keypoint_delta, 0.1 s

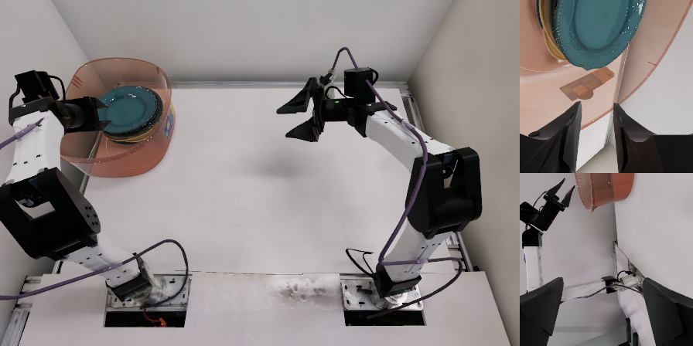R 69 607 495, -91 32 25, 31 95 -11, 82. L -433 633 540, -10 75 65, -9 -66 74, 30. Camera 854, 0 87 49, 100 0 0

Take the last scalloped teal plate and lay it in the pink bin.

R500500500499496500501504500 L500490494502499500502495508
